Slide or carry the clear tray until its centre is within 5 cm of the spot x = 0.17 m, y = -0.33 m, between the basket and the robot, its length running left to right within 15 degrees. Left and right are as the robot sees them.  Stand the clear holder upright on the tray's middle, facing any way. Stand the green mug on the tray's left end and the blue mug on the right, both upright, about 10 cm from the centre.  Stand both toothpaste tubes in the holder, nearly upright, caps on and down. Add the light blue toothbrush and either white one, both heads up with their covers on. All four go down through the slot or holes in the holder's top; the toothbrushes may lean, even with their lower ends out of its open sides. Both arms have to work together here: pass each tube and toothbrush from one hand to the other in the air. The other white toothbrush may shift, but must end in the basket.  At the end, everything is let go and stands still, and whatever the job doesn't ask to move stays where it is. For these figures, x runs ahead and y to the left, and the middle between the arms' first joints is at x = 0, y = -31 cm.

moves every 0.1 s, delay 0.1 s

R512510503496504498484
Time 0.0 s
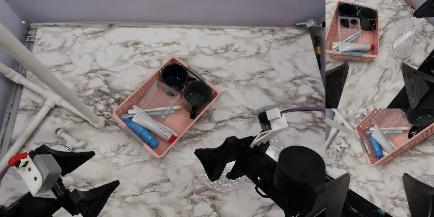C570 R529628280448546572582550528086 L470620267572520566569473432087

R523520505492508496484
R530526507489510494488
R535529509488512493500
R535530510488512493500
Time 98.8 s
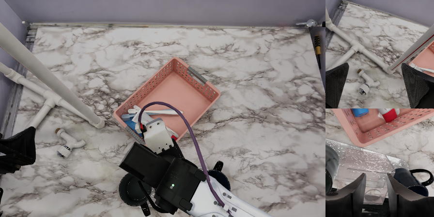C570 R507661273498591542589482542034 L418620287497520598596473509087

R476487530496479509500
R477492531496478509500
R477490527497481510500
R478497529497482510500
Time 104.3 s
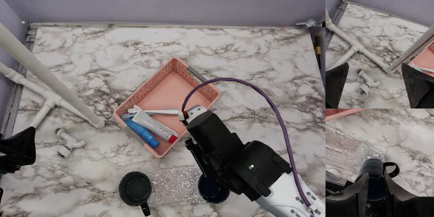C570 R530654275481593532586499552025 L418620287497520598596473509087

R525514483498507500500
R521513487498506500500
R518514488498505500500
R518515487497505499500
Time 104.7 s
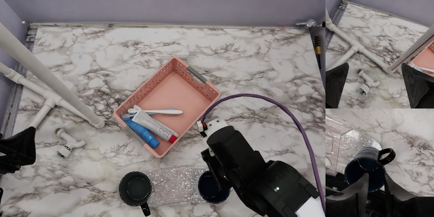C570 R538656268482592534588500547025 L418620287497520598596473509087

R515513488497504499500
R512511490497504500500
R511512491497504499500
R511513490496503499500
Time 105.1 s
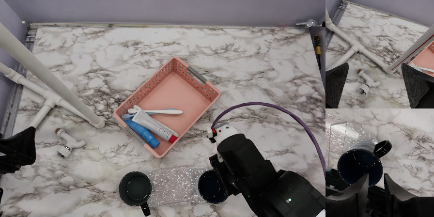C570 R542657265482592535589500545025 L418620287497520598596473509087

R509512491496503499500
R510513491496503499500
R510513490496503499500
R508512492496502499500
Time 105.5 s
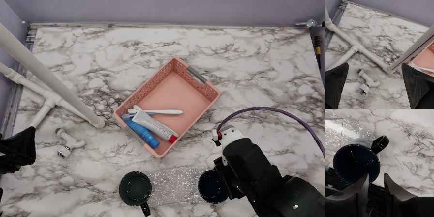C570 R544658264482592536590501543025 L418620287497520598596473509087

R505510494496502499500
R503510495495502498500
R502511495495501498500
R502511495495501498500
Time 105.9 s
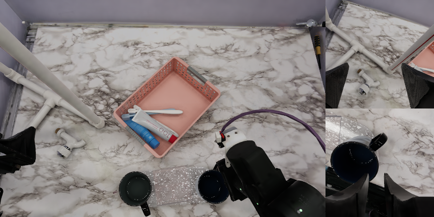C570 R545658263482591537591501542025 L418620287497520598596473509087

R502511495495501498500
R502510495495501498500
R502509496496501498500
R502506497497501499500
R501503498
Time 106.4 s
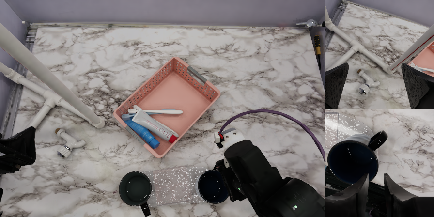C570 R546660262484593534591501541025 L418620287497520598596473509087

hold
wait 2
R497506504501499501500
R495512508502499501500
R495512508
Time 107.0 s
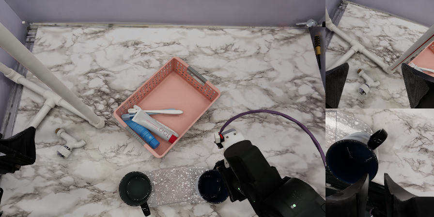C570 R546661262485593533591501541025 L418620287497520598596473509087

R494512509503499502500
R494509509504499502500
R495510508504499502500
R495507507503499502500
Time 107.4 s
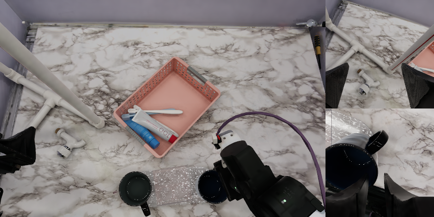C570 R546666262485594531591501540025 L418620287497520598596473509087

R496506507503499502500
R496505507503499502500
R497507506503499502500
R497507505503499501500
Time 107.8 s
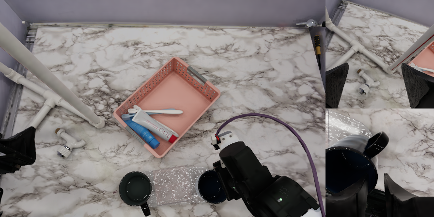C570 R546669262485594531592501540025 L418620287497520598596473509087

R497507505503499501500
R496504506503499501500
R495501507503499501500
R495499507503499501500
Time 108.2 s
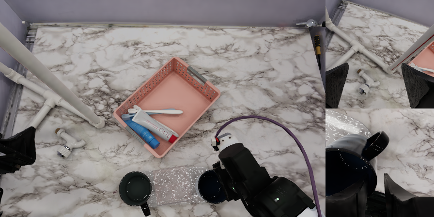C570 R547671261486594531592501540025 L418620287497520598596473509087

R496498507503499501500
R496498506504499502500
R496497506504499502500
R496498506503499501500
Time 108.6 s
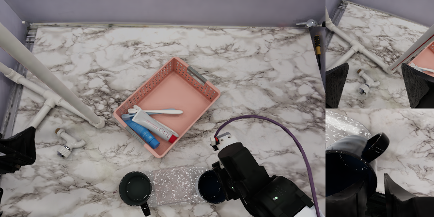C570 R546671262485594531592501540025 L418620287497520598596473509087

R498498504
R499498502
hold
hold
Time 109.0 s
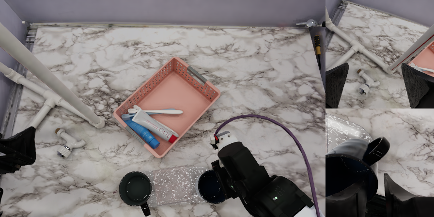C570 R546671263484593532592501540025 L418620287497520598596473509087

hold
R500499501501499500475
R500499501501499500475
R500499500501499500485
R499499500500500501495
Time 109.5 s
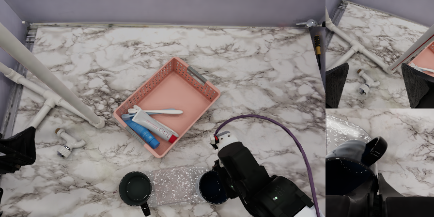C570 R546671263485593533591501540007 L418620287497520598596473509087

R499499500500500501494
R500499500500500501494
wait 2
R500499498
R500499498499500500494
R500494498
R500488498
R497486501500501501494
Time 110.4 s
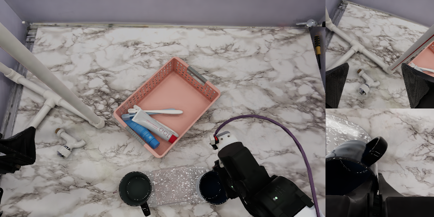C570 R546671263485593532591500541007 L418620287497520598596473509087

R493484504
R487485509503501503494
R484487512503501503494
R486491510502502502494
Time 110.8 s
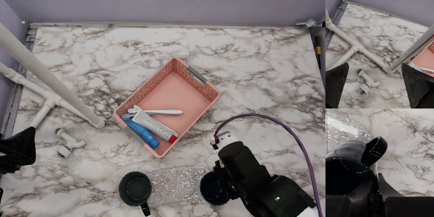C570 R546669262485594532591500542007 L418620287497520598596473509087

R488496510502502502494
R490499510502503502494
R490498511503503502494
R491500510503503502494
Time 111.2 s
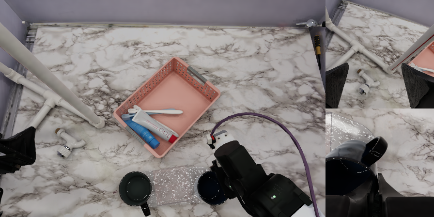C570 R544670263485594531591500542007 L418620287497520598596473509087

R493503508502502502494
R495505507502503501494
R496505506
R497505504
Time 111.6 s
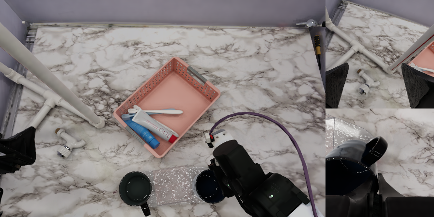C570 R543670264484593532591501542007 L418620287497520598596473509087

R498504504
R497504504
R498504504
R498503504
R498503503
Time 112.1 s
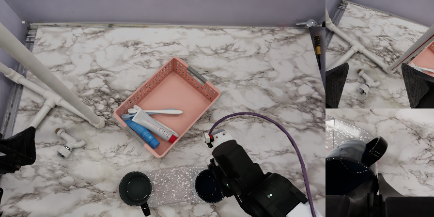C570 R543671264484593532591501542007 L418620287497520598596473509087

R498501502
hold
hold
hold
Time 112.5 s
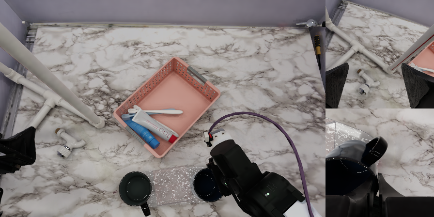C570 R542671265484593533591502540007 L418620287497520598596473509087

hold
hold
hold
R502500499499499499528
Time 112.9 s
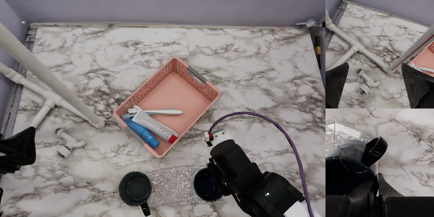C570 R542671265484593533592501540007 L418620287497520598596473509087

R503501498498499499528
R505494495497499498524
R507488492496499497500
R504474494497498497500
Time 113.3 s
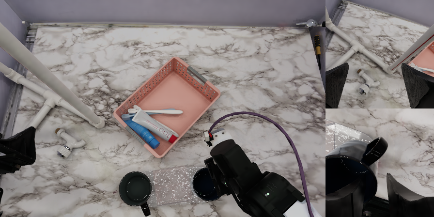C570 R542671265484593533592501540033 L418620287497520598596473509087

R500460498498497498500
R490461509500495499500
R483470515501493499500
R481484515499491497500
